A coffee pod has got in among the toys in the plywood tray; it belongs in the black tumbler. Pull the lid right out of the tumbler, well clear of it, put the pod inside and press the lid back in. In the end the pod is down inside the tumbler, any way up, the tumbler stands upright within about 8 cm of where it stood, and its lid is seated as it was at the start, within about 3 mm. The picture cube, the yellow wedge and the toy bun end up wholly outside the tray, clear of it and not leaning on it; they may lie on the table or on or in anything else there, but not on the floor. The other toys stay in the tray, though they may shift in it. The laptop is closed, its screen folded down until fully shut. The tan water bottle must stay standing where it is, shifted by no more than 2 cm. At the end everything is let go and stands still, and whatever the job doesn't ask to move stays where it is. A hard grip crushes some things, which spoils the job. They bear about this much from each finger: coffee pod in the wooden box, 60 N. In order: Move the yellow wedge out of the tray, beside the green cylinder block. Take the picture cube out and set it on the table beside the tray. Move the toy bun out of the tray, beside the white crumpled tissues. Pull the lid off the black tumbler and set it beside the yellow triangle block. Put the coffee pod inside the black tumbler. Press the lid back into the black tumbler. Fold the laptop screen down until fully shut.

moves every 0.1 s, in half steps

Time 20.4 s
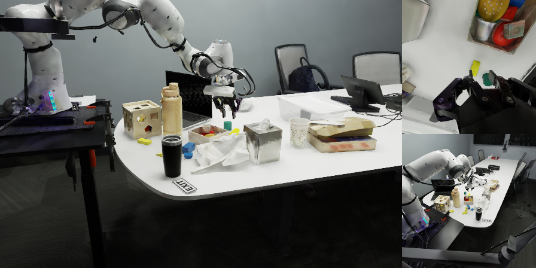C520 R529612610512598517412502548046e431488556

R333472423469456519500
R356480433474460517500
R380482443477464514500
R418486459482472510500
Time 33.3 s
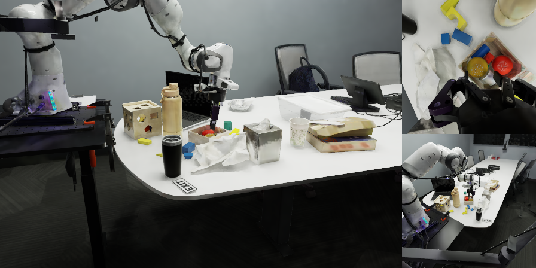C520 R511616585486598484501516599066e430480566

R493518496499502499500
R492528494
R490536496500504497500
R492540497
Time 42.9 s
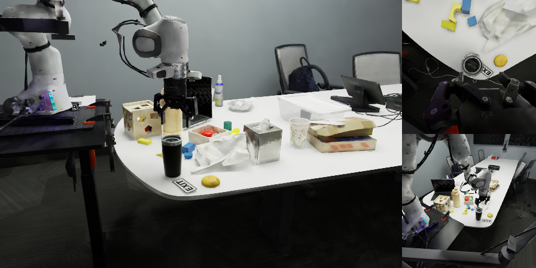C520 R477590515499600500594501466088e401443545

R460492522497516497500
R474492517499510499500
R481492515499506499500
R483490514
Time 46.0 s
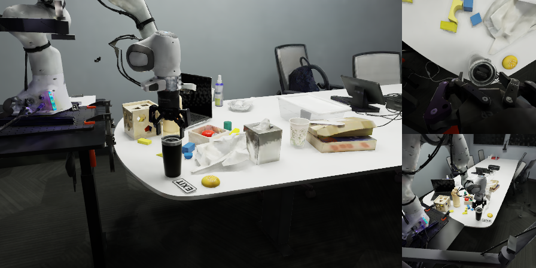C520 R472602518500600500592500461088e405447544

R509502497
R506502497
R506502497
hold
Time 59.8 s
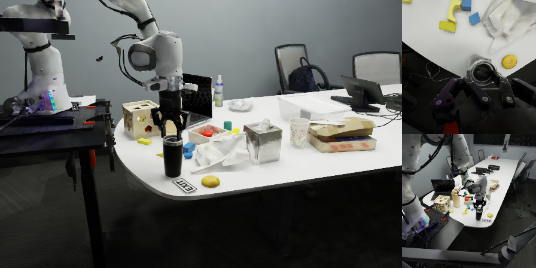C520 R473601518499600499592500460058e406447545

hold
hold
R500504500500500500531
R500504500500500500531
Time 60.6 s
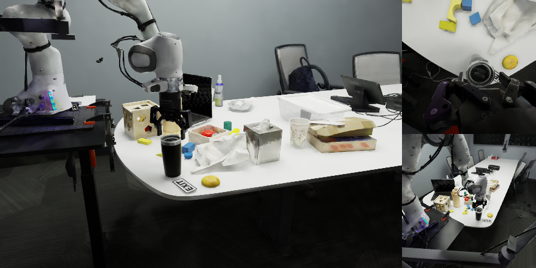C520 R473602518499600500592501460088e406448544

hold
hold
hold
R496498501
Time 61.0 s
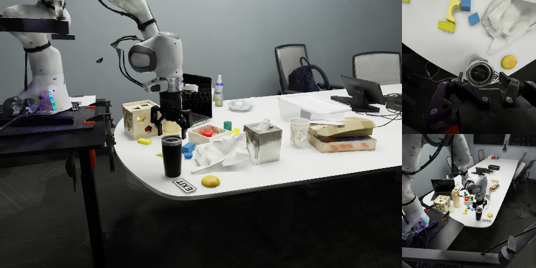C520 R474602518500600500592500460088e406448544

R496498501
R496498501
R496498501
R496498501
R496498501
R496498501500500500470
R496496501500500500470
R497496500500500500474
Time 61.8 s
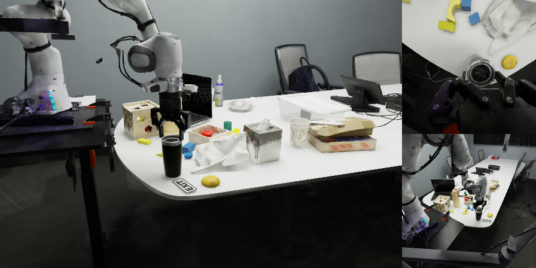C520 R473602518500600500592500460072e406448544

R499496501500500500483
R499496501500500500488
R499496501500500500488
R499496501500500500488
hold
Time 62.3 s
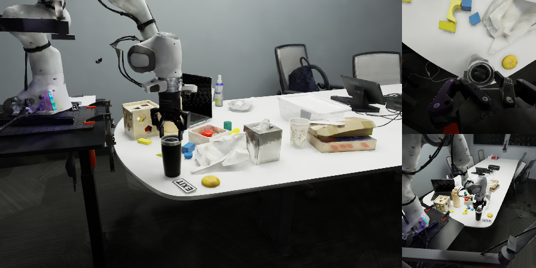C520 R473602518500600500592500460070e406447544

R501496499
R501496499
R503496497
R503496497
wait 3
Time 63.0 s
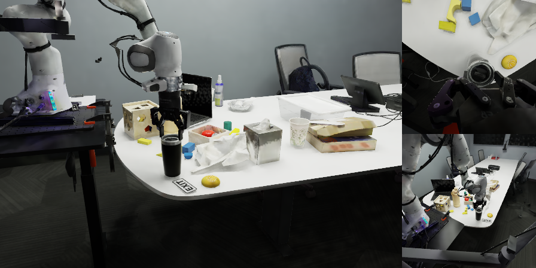C520 R473602518500600500592499460070e405447544

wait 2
R500510500
R500520500
R500520500
R500524500
R503526500
R504522499
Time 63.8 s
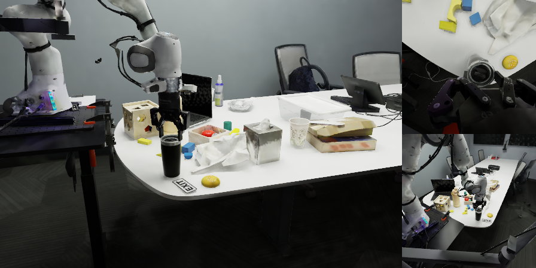C520 R473602518500600500592500460070e406447544

R504522499
R504522499
R504522499
R504522499
R504522499
R504522499
R504520499497500497490
R504520499497500494490
R501520499496500493490
R500518500496500493490
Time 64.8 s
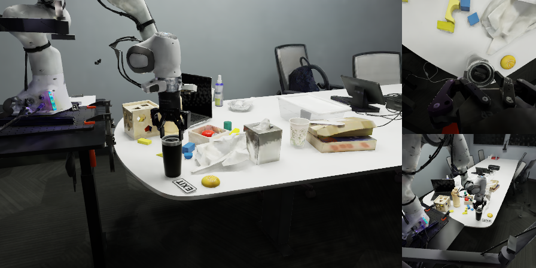C520 R474602518503600499592497460070e406447544

R497518500496500493490
R496518501494500491490
R496518501494500491490
R496518501494500491490
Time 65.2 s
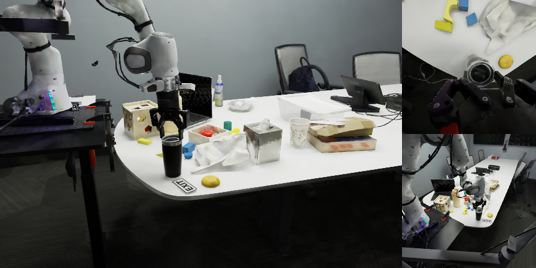C520 R474602518506600497591493460070e405447544

R496518501494500491490
R496518501494500491490
R496518501494500491490
R494516500494500491490
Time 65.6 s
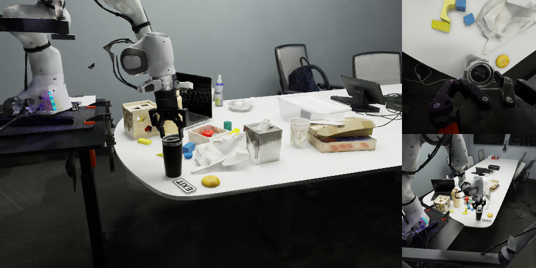C520 R474601518512599495591487460070e405446544

R493516501496500493490
R491514503494500491490
R491510503494500491490
R489508503494500491490
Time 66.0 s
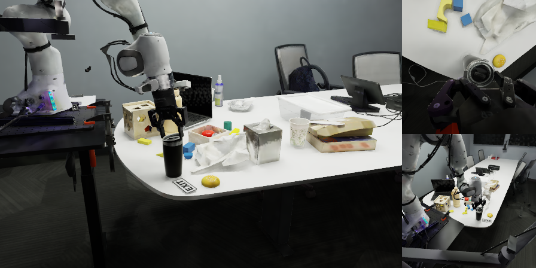C520 R475601518518598493590481460070e405446545

R489506503494500491490
R489508503494500494490
R489508503
R489510503
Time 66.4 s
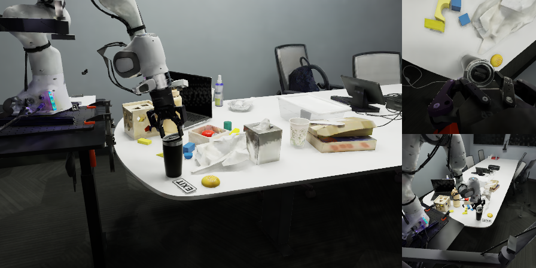C520 R475600518522597491589476461070e405446545

R490510504
R490510504
R490510504
R490510504
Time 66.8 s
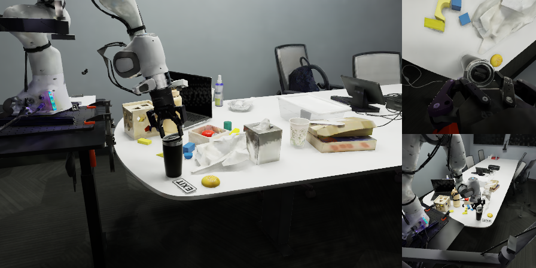C520 R475600518522597490589476462070e405446545

R491510503
R491510503
R491510503
R491510503
R491510503
R491510503
R496502501
R500494500
R499486501
R499480501
R499470501
R499460501
R499446501
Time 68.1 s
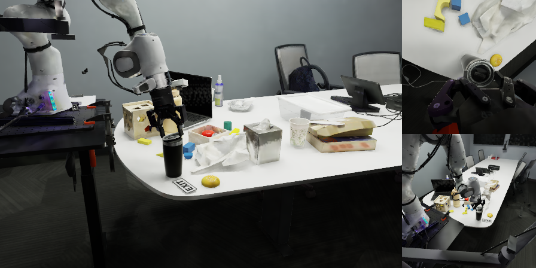C520 R475600518522597490589476462070e405446546

R499436501503502506490
R496428504506502511490
R496424504508502517490
R477428525511496528490
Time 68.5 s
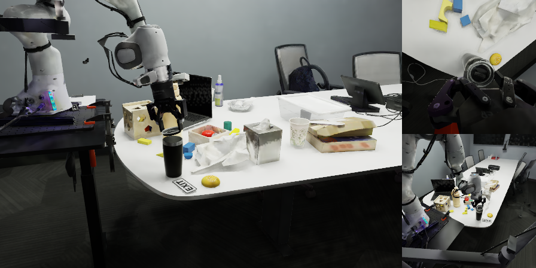C520 R474594518517598492590482461070e400441548

R461434546515492538490
R434462576512482533490
R414488598508472523490
R397518612504464513490
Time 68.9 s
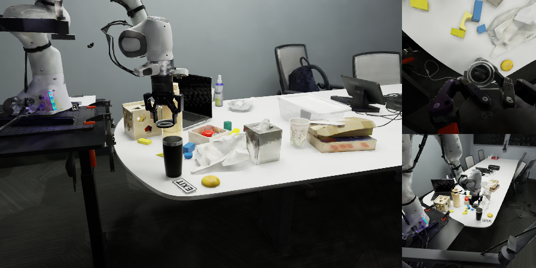C520 R466592528502600499595497468070e396437551

R381536619501458507490
R396554602500462503490
R413568585499466499490
R447588555499476499490
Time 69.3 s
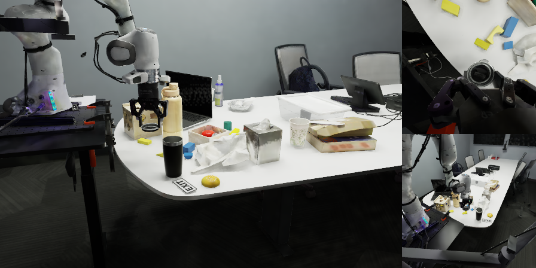C520 R450602544500600500599500485070e398439553

R473608529499486499490
R497622508499494499490
R511632497
R523622492
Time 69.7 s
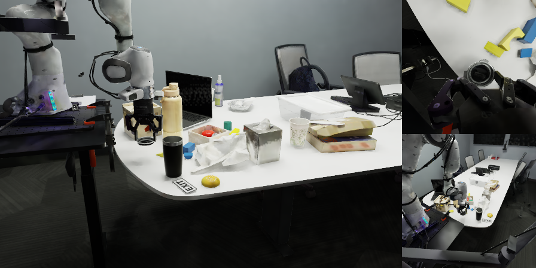C520 R445618547500600500599500489070e411450553

R528610492
R526586495
R521564496
R516546499
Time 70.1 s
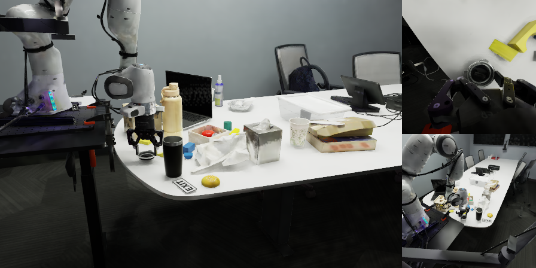C520 R445631547500600500599500490070e420462552

R511534500
R510526502
R508522503
R511514500
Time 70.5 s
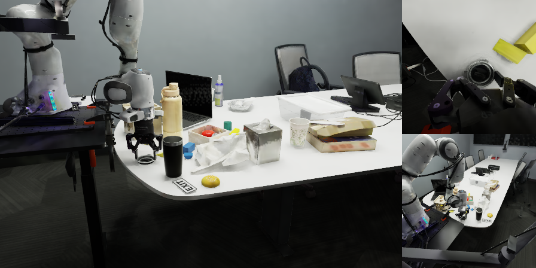C520 R444635547500600500600500490070e422466551

R513510502
R513510502
R513510502
R513510502
R513510502
R513510502
R513510502
R513510502
R513510502
R513510502
R513510502
R513510502
R506506500500500500518
R500502500500500500519
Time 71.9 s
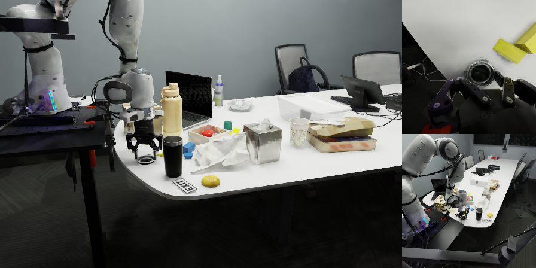C520 R444635547500600500599500490074e422466552

R500502500500500500518
R504500501499500499510
R507496501
R510494502
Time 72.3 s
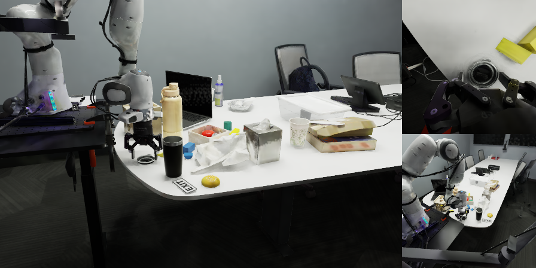C520 R443636547500600499600500490088e423467552

R510492502
R510492502
R510492502
R507492501
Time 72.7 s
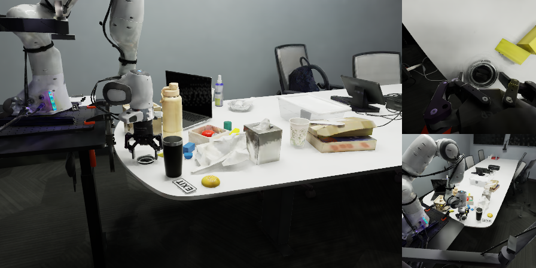C520 R444636547500600499599500490088e423467552

R506492500
R506494500
R504494499
hold
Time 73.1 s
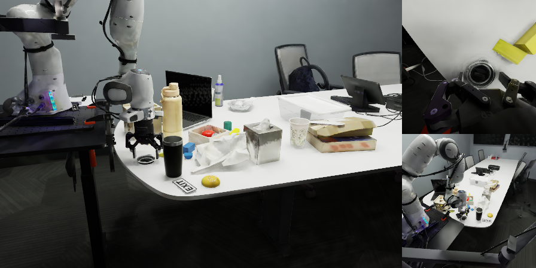C520 R445636547501600499599499490088e423467552

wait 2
R496500501
R496502501
R496502501
R496500501
hold
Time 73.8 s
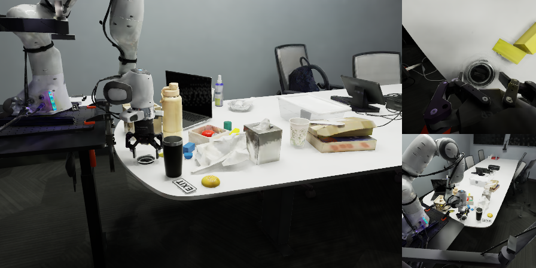C520 R445635547501600499599499490088e423466553

hold
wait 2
R500458500501496501500
R500416500501494501500
R500364500501488501500
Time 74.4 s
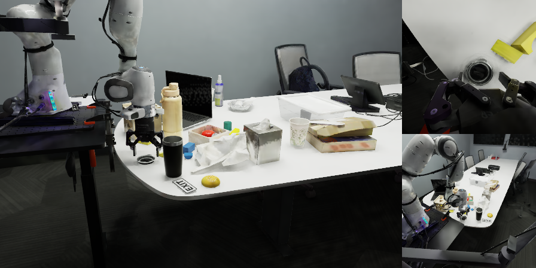C520 R445631547500600499600500492088e420462553

R496322501500486500500
R513310516501480501460
R528310531501474501460
R542352543501448501462
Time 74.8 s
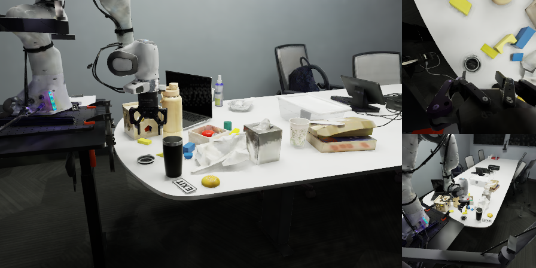C520 R450607550498600499600502501070e404443555

R552394547501426504471
R563440550500410506481
R580470553500402508491
R604492561500400508500
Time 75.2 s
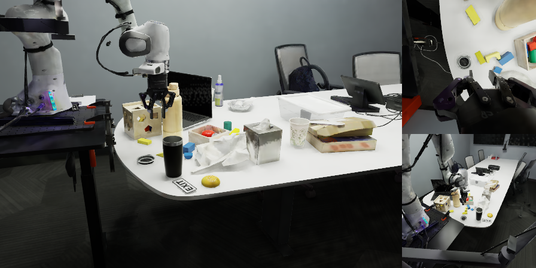C520 R458594558496600496590506543045e396436559

R619504568501398510500
R631516574504398510500
R635524578504398510500
R636528582506398511500
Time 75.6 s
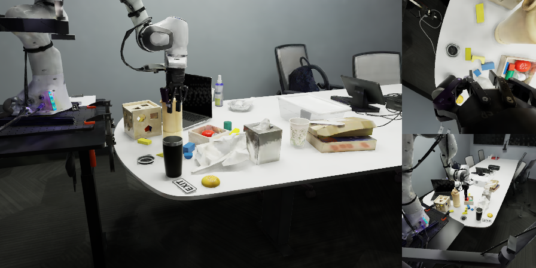C520 R474592567494599491557510581046e402440560

R638530584504398513500
R639530588504398513500
R640530589506398511500
R642532591506398511500
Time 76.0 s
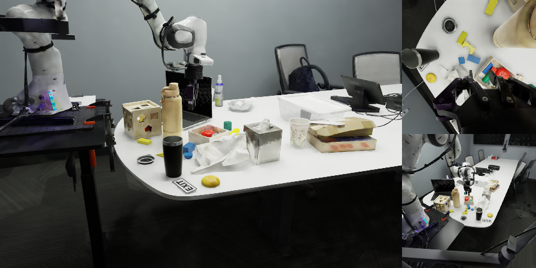C520 R491591578494599487509514599046e411448561

R642532591506398511500
R636538588506398511500
R629544586504398513500
R611570576506406511500
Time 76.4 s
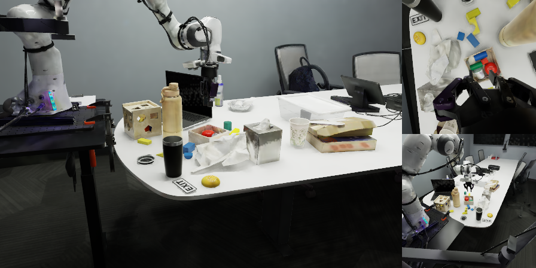C520 R508592588496598482459515590046e420459564

R595596566506416511500
R566616547507434510500
R545624534508450509500
R529606524508464506500
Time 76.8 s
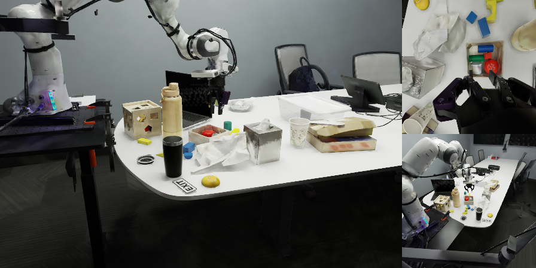C520 R515604592497598481433512573046e427472566

R524584521508474503500
R522554523508482500500
R522536526510488499500
R521526527509492497500
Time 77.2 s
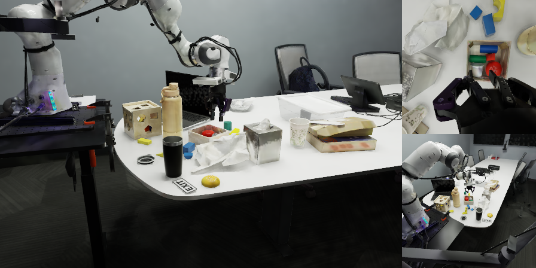C520 R516609591496598480428511568046e429477566

R518524527509494497500
R515524527509494497500
R512526524510494499500
R510524521508494500500
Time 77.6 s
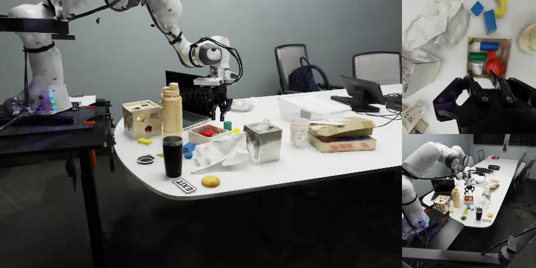C520 R517610593497598481427511567046e429478566

R508520514506498500500
R504510510
R503502509
R500496506
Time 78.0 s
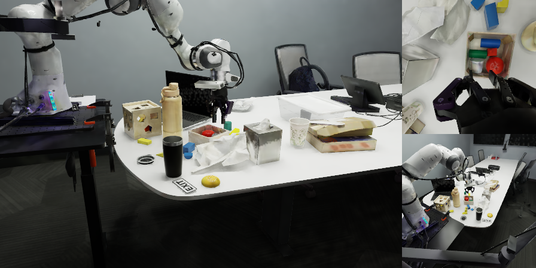C520 R519613594498599483426510566046e430481567

R497494503
R496494501
R496496499
R494496497
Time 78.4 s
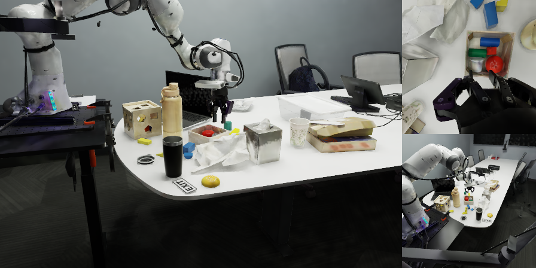C520 R519613595498599484426509567046e430481567

R494496497
R494496497
R496496496
R496496496
R499512493499498499500
R503528489
R503544486
R503558486
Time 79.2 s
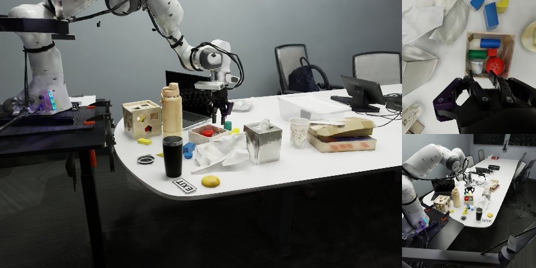C520 R518615594497599484426509567046e430482567

R506564489
R511566489
R514564489497498494500
R516560490497498494500
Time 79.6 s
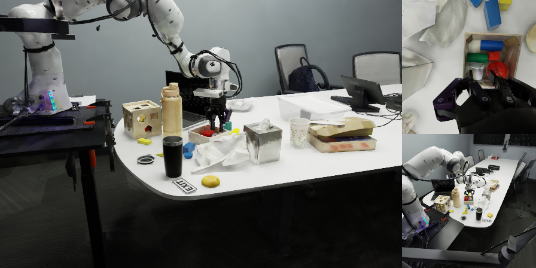C520 R516622592496599484426508567046e431486566

R514550492496498493500
R511542494496498493500
R514530495496498493500
R511524497497498494500
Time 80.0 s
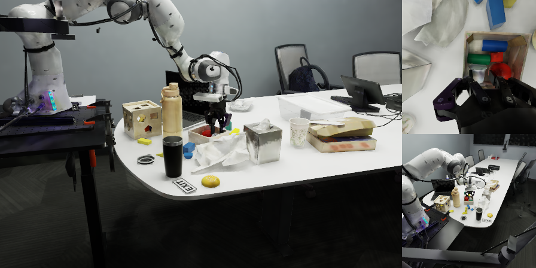C520 R516626591496599484426508567046e432489566

R510522499497498494500
R510522499497498494500
R510522499497498494500
R510522499497498494500
R508520500
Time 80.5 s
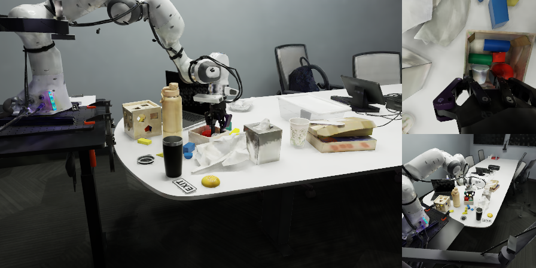C520 R517627591498599484425509566046e432489566

R507514501
R504508501
R504502501
hold
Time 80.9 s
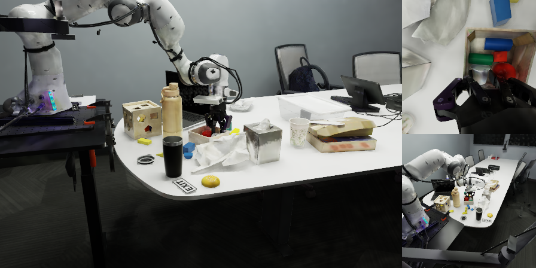C520 R518629591499599483426511566046e432491567

hold
hold
hold
hold
R501500499500500500460
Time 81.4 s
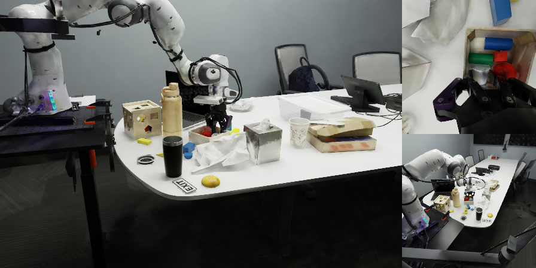C520 R518629591499599483426511566045e432491567

R501500499500500500460
R499500499500500500460
R499500499500500500460
R499500499500500500460
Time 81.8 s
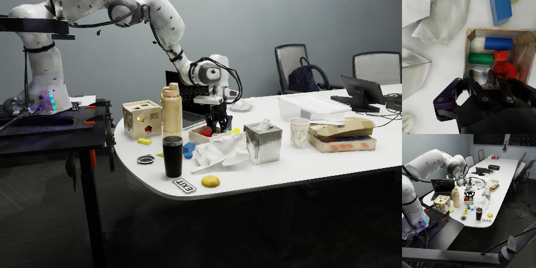C520 R518629591499599483426511566045e432491567

hold
R489496497
R479490496
R479458496
R479428496
R479394496
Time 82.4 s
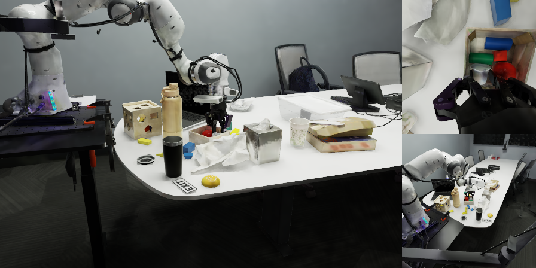C520 R518626591500599483426512566045e432489567

R476368495
R465356481494500508490
R449354465488500517490
R426356436477498531490
